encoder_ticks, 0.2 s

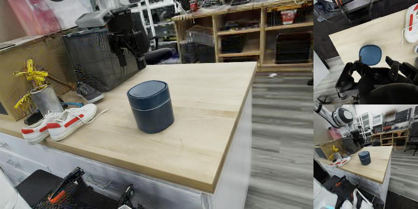R joints -6 -10 5 -139 1 130 15, 469 -8 227, 0 0 -100, 30 95 0, 87. Camera -26 -405 411, 73 50 -46, 46 -86 -21
1984,1939,2100,469,2058,3524,2217,87

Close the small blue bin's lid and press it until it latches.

done
